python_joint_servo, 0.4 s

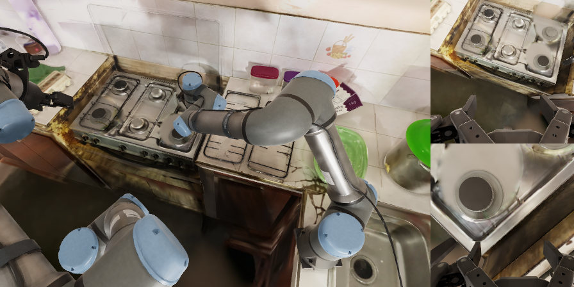R joints -42 -131 -82 -52 89 18, 591 58 25, 7 4 -100, 48 -88 0, 87. L joints -46 -53 -110 -85 71 40, 368 442 435, 48 1 -88, 0 -100 -1, 88. Camera -139 -22 956, 55 -1 -83, -5 -100 -2
right.servo_j([-0.738, -2.291, -1.436, -0.905, 1.547, 0.322])
right.gripper.move(0.087)
left.servo_j([-0.798, -0.921, -1.925, -1.491, 1.240, 0.699])
left.gripper.move(0.088)

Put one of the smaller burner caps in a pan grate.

right.servo_j([-0.976, -2.057, -1.692, -0.881, 1.561, 0.147])
right.gripper.move(0.088)
